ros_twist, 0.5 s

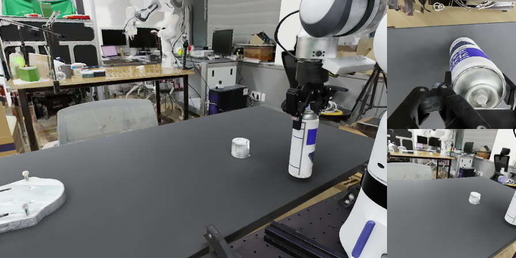R 278 -118 164, -2 -2 -100, 0 100 -2, 59. Camera -128 437 383, 82 -45 -35, -48 -88 0

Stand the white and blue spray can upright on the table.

twist: {linear: {x: 0.062, y: 0.167, z: -0.013}, angular: {x: 0.00, y: 0.00, z: 0.00}}
gripper: {position: 0.019}
